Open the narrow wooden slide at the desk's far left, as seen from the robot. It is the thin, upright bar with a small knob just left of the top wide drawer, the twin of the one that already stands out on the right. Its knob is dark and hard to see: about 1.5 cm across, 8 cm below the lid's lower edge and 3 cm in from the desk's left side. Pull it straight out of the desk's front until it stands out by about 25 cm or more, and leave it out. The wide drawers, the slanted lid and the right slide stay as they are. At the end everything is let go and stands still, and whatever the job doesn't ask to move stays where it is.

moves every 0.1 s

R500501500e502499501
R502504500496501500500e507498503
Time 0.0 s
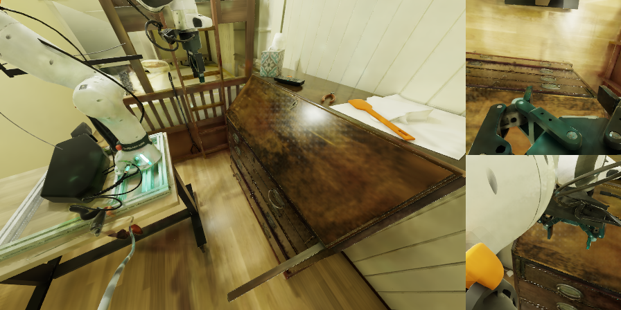C544 R459540425499600501453498588088e353455372

R504509499492501501500e514495507
R507516500487502501500e525492512
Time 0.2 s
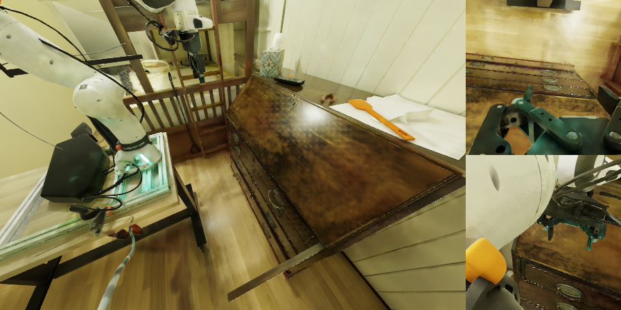C544 R459541425499600500453500588088e354455372

R511521502482502501500e536489518
R516525505477503500500e547488525
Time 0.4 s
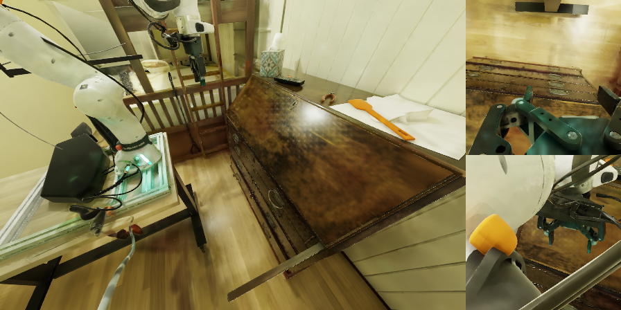C544 R460545424499599490454508588088e358453374

R520527508474503498500e556488531
R524531512471502496500e564490538
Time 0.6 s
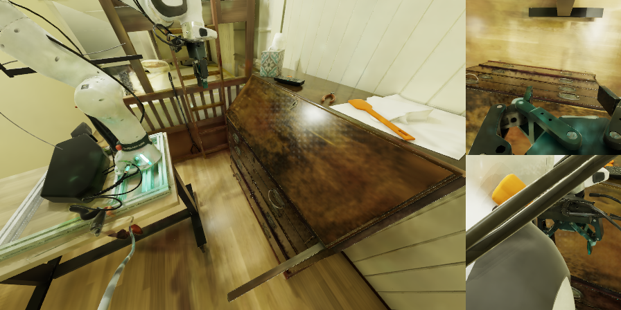C544 R462549424500597477455520587088e365451378

R527534517470501494500e570494544
R530537523469500491500e574499551
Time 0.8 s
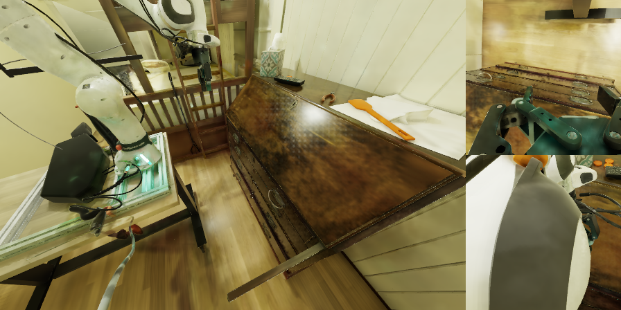C544 R465555426504593463455534583088e373450383

R532540530470499488500e577506557
R532544539471497485500e578514562
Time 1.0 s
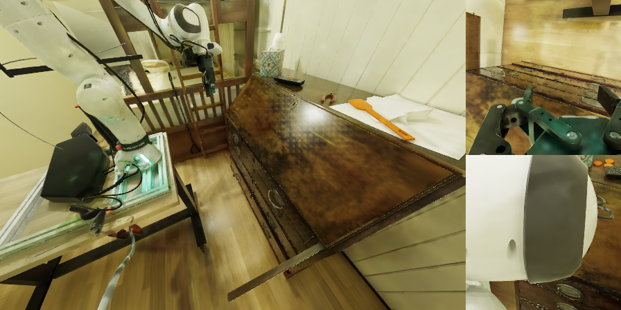C544 R468559428508588453456545578088e380450388

R531548548474494481500e576523566
R529553558478492479500e573531569
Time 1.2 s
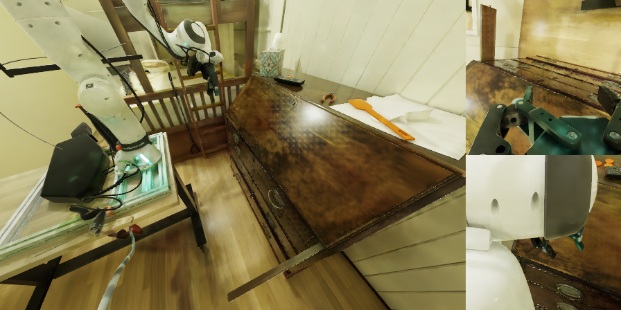C544 R473568436521578440459562567088e393453398

R524559566483490477500e568540571
R518564574488488476500e562548571
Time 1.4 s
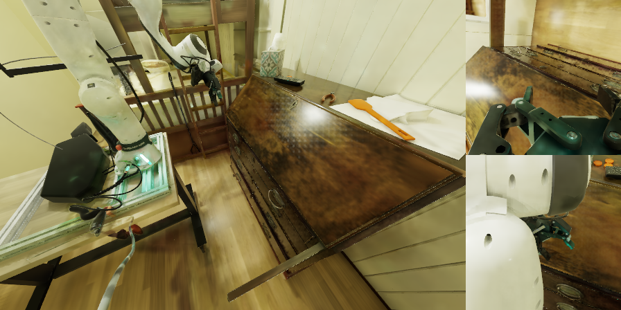C544 R476575443530571437461570560088e400456405

R511568579493487476500e555555570
R503572582498486476500e548561568
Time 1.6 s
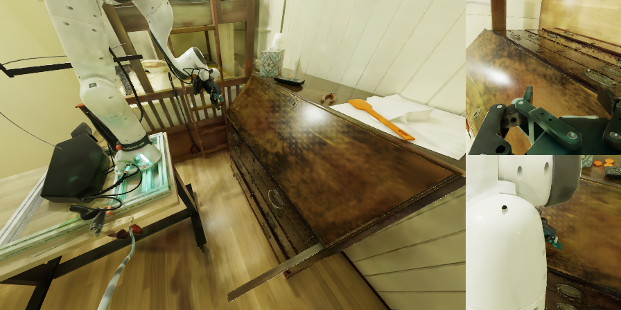C544 R477588456547563438466578553088e409465417

R494574583503486478500e540565564
R485575581507487480500e532568560
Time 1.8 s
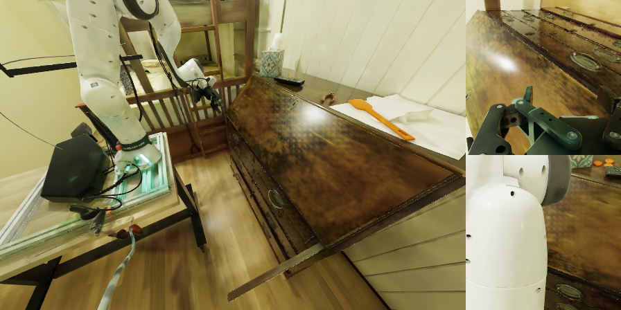C544 R476596465556559442469580551088e414471424

R478574577510488482500e525568555
R473571572512489484500e518567549
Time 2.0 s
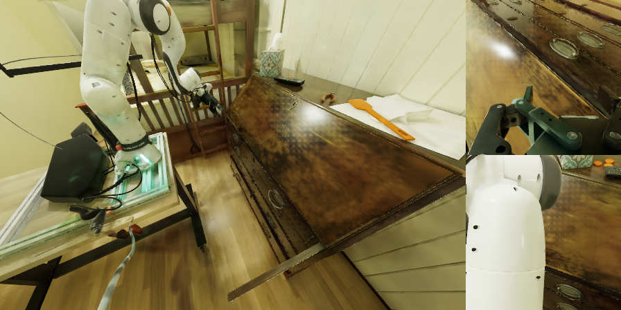C544 R471610479567556452472580554088e418482433

R470566565513490487500e513564542
R469559557514491489500e508560536
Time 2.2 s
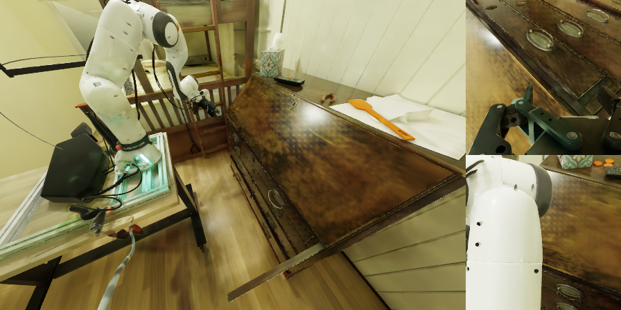C544 R466621489573555460473577557088e420491439

R470551549513493492500e505553529
R474541540512495493500e503545523
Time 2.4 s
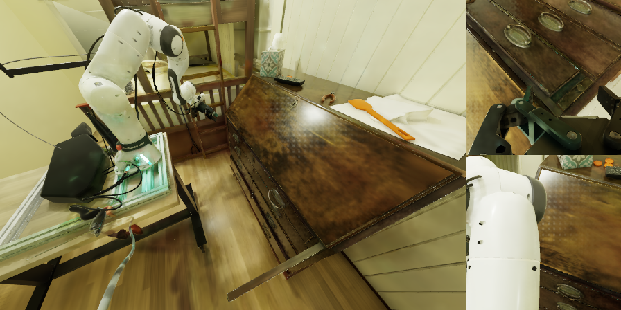C544 R462627494576555466473575560088e421496443

R481530531509497495500e501536517
R489518521507499496500e500525511
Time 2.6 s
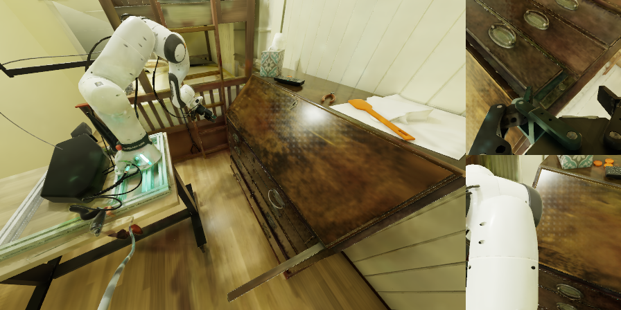C544 R457634500578556472472572564088e421503446

R497508513504500496500e500515507
R502500508502501497500
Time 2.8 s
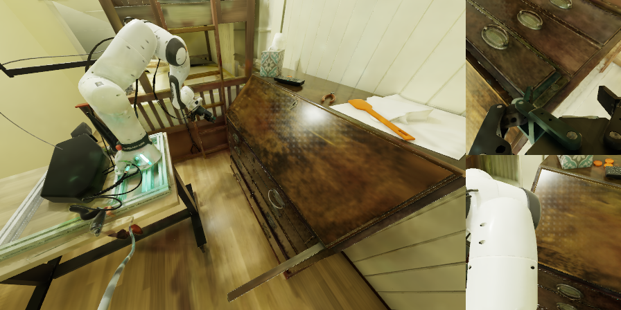C544 R456636501579556473472571565088e421505447

R503496505501501497500
R503495504500501497500
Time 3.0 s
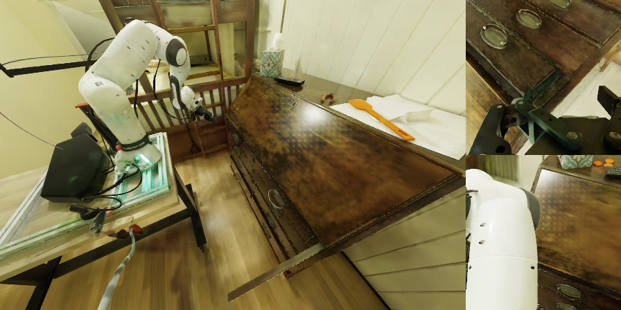C544 R456636502579556473473570566088e421505447

R502495503
R501496502
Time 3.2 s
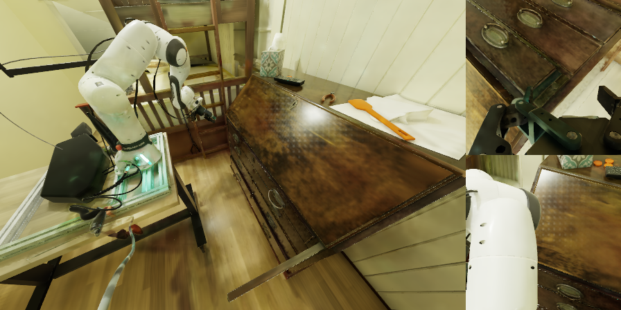C544 R456636502579555473474571566088e421505447

R501497502
R500499502
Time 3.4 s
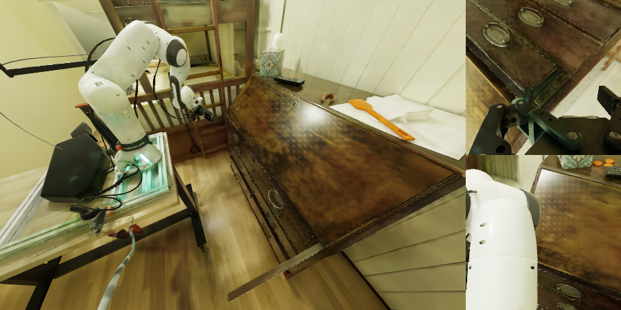C544 R456635502580554473474571565088e421506447

R501500501
hold
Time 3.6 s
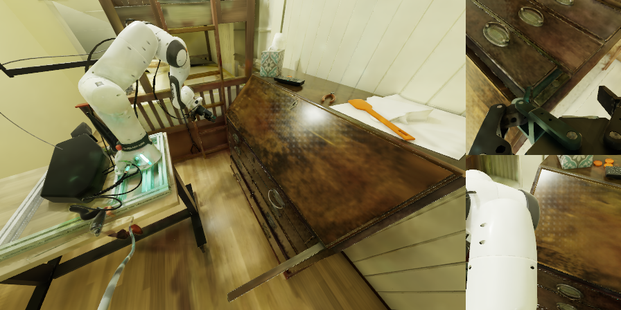C544 R456635502580554472475571565088e421506447

hold
hold
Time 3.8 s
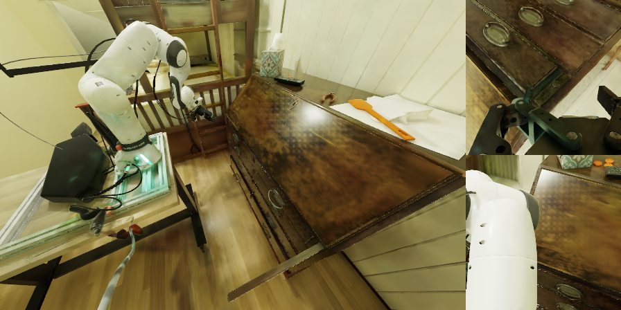C544 R456636503580554472475571566088e421506447

hold
hold
R513506497500500500465
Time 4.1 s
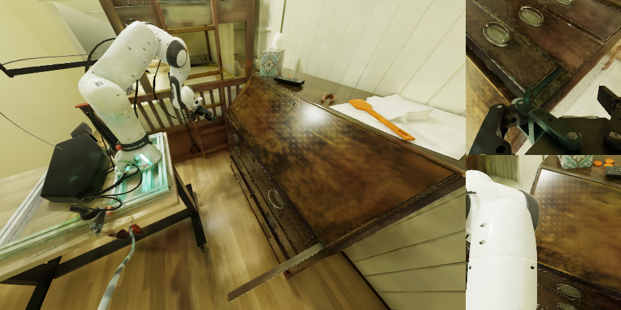C544 R457636503580553473475571566087e421506447

R526511495500500500465
R534515493500500500468
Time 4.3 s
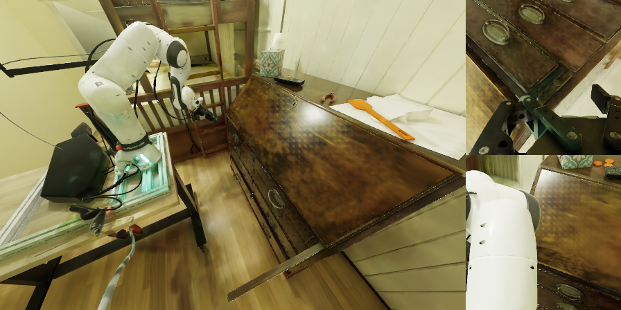C544 R460636502581552473476572565070e422507447

R536519492500500501460
R532519495501499503466
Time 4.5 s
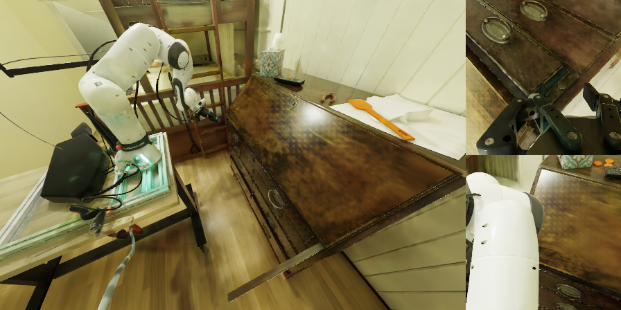C544 R464637501581551472477572565056e423508447

R526517497501499503476
R521514500500499503485
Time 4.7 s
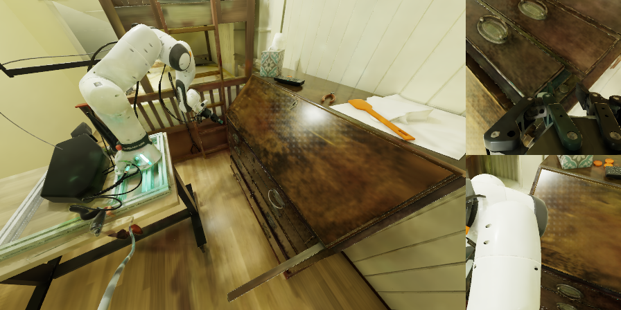C544 R469640500581552472477571566034e425510446

R516511501500499503495
R512510502499498503500
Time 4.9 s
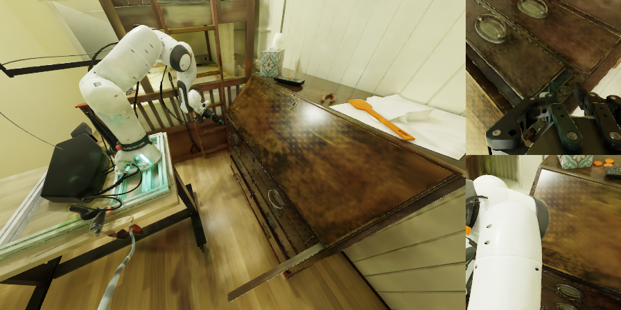C544 R471641500581551472478571567032e426511446

R511509502499498503500
R511508501499498504500
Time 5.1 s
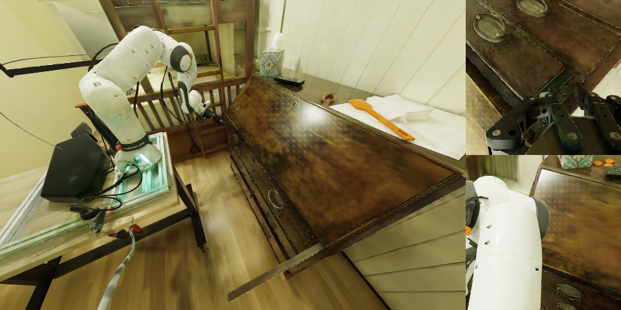C544 R472641500581551472478571566032e426511446

R512508501499498504500
R512508501499498504500
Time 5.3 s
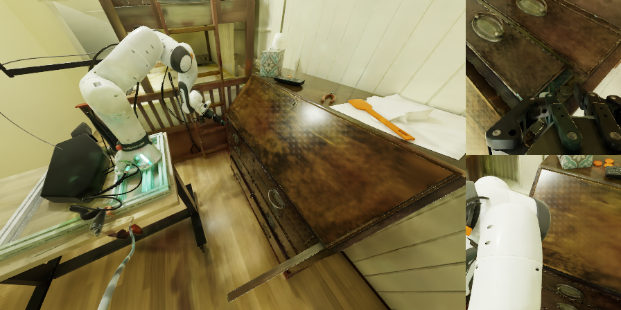C544 R473642500581552472477571566032e426512445

R511508501499498503500
R508507501499498503500
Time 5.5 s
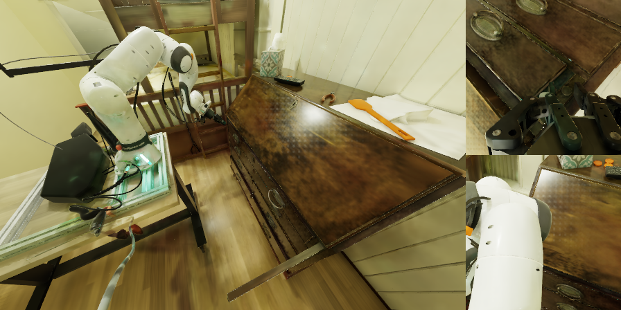C544 R475642500581552472477571566032e427512445

R505507501499498503500
R503506501499498503500
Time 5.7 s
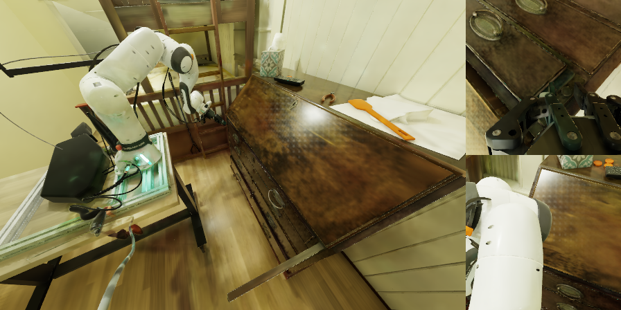C544 R475642500581551472478571566032e427513445

R503505501499498503500
R503505501499498503500
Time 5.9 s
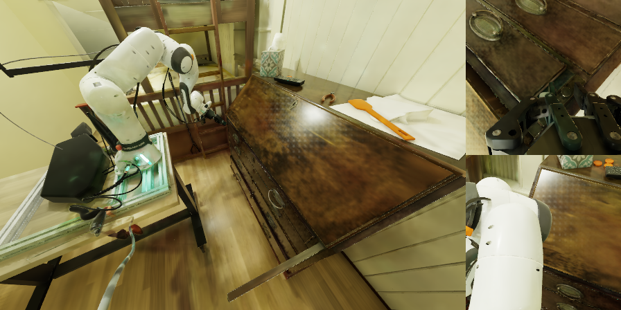C544 R475643500581552472477571566032e427513445

R503504501499498503500
R503503500500498503500
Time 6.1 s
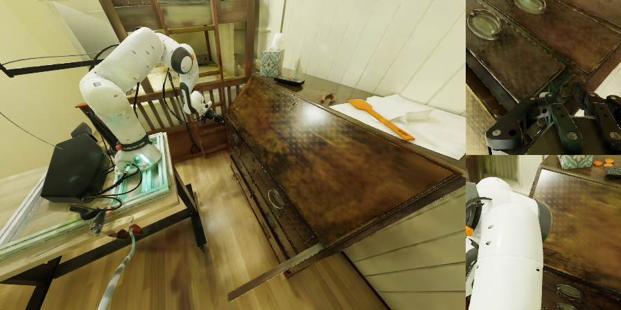C544 R475643500581553473476571566032e427513445

R502502500
hold
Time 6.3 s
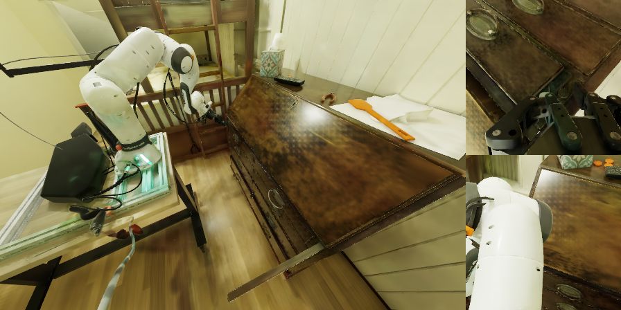C544 R476644500580554473474571566032e427513445

hold
R499498499
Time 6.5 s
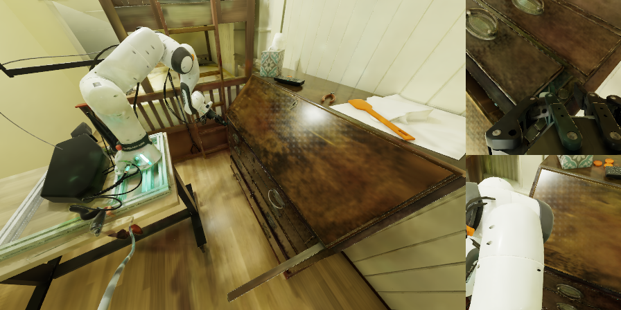C544 R476644500580554473474571566032e428513445

R499497499
R499497499
R499497499
R499497499
R499497499
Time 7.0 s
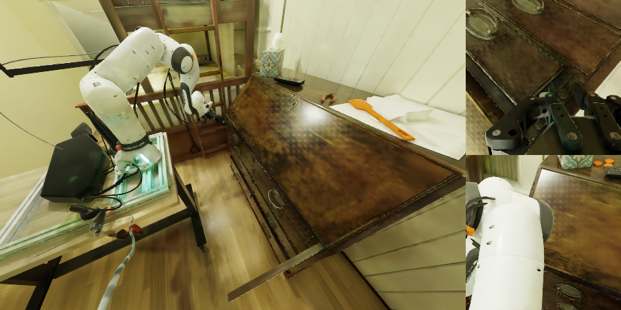C544 R476644500580554473474571566032e428513445

R499498499
R499499499
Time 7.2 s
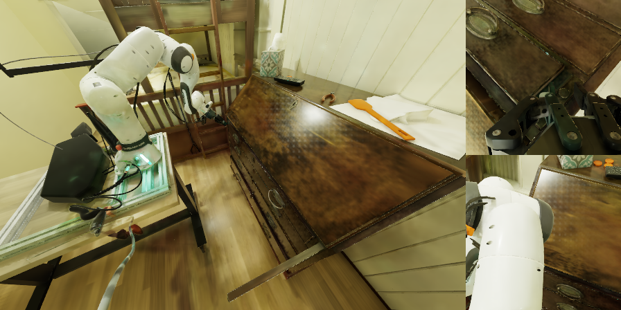C544 R476644500580554474474571566032e428512445

hold
hold
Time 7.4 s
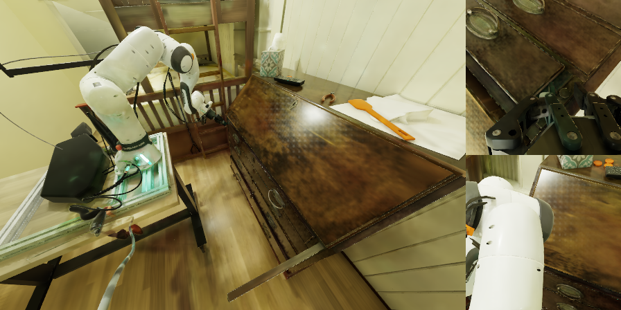C544 R476644500580554474474571565032e428512445

hold
hold
hold
